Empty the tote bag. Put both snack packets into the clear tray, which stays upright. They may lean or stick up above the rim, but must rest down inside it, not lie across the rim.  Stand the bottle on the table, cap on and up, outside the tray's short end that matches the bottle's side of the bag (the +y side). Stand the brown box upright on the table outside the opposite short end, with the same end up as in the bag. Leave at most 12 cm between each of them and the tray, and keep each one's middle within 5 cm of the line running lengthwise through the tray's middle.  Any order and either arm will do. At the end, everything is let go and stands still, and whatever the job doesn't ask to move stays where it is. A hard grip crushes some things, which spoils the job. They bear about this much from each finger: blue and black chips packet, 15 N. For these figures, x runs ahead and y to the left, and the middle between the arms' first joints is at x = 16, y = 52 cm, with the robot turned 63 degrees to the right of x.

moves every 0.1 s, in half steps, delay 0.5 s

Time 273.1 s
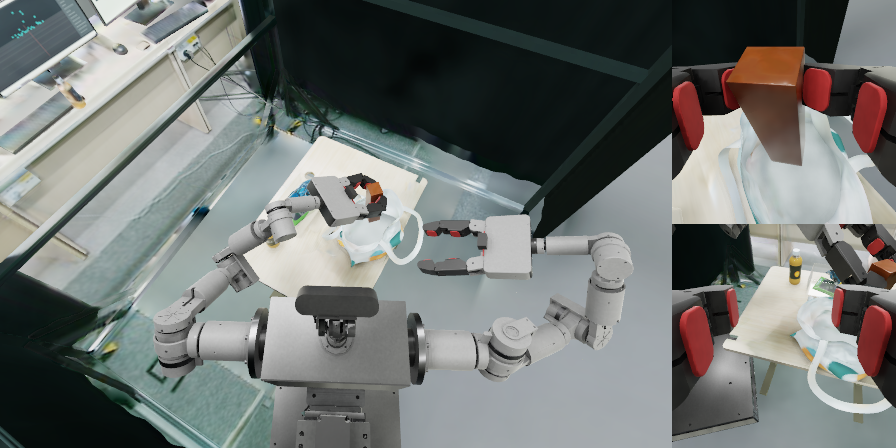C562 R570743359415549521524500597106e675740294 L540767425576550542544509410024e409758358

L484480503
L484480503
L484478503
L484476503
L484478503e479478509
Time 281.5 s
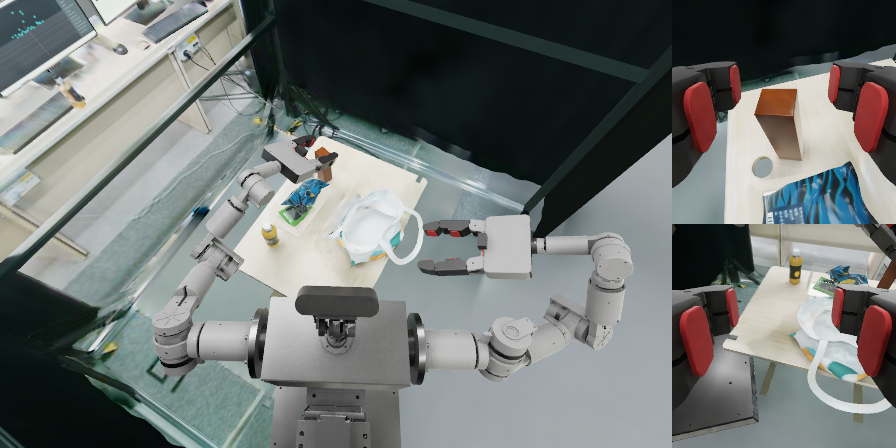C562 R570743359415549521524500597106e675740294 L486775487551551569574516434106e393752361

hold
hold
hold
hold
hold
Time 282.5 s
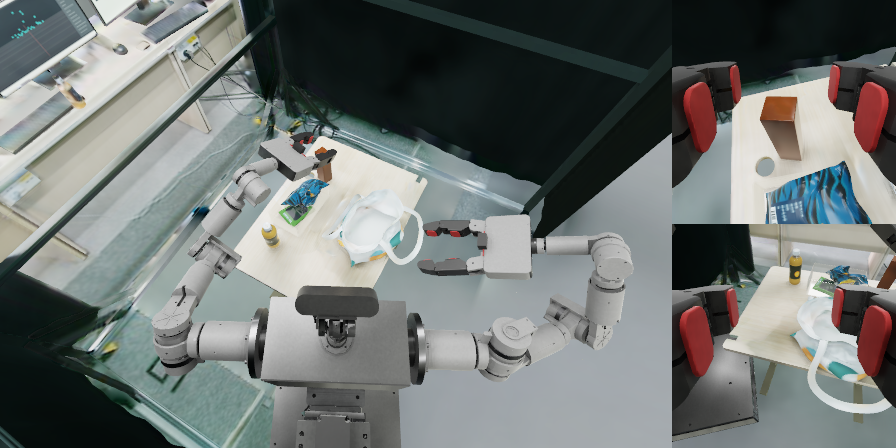C562 R570743359415549521524500597106e675740294 L485769485551550569574516434106e391750362

hold
hold
hold
hold
hold
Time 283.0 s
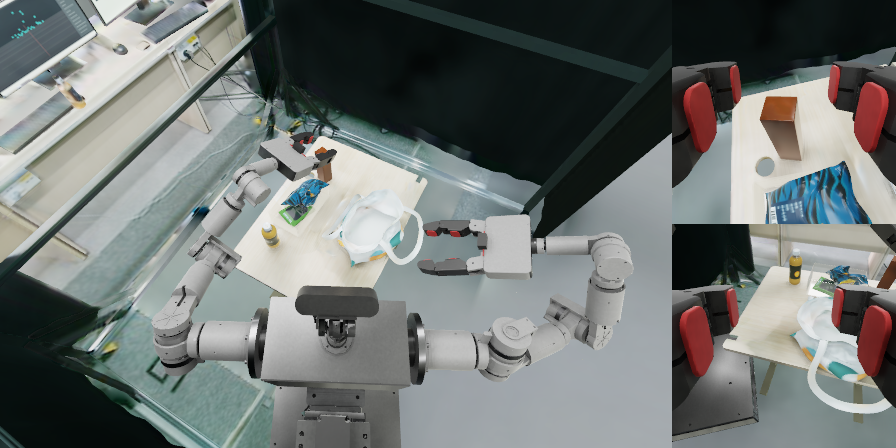C562 R570743359415549521524500597106e675740294 L485769485551550569574516434106e391750362

done
